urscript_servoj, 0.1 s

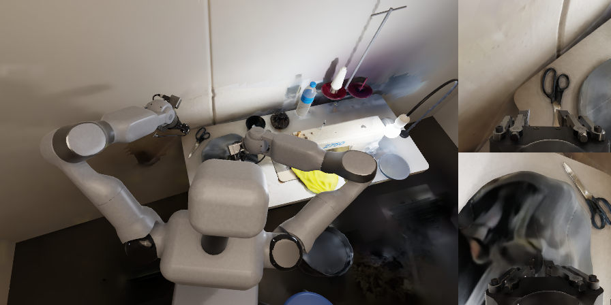R joints -134 -47 99 112 25 -33 -47, 468 -35 842, 28 28 -92, 83 41 38, 12. L joints 90 62 -46 -105 -147 32 -5, 535 200 919, 38 -14 -91, -34 -94 0, 40. Camera -149 -35 1943, 50 2 -87, 8 -100 3
servoj([-2.3373, -0.8213, 1.7320, 1.9573, 0.4285, -0.5810, -0.8253]) # right
rq_move(220) # right
servoj([1.5625, 1.0822, -0.8075, -1.8383, -2.5691, 0.5596, -0.0921]) # left
rq_move(140) # left

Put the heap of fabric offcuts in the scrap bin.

servoj([-2.3278, -0.8191, 1.7346, 1.9600, 0.4317, -0.5826, -0.8338]) # right
rq_move(255) # right
rq_move(139) # left
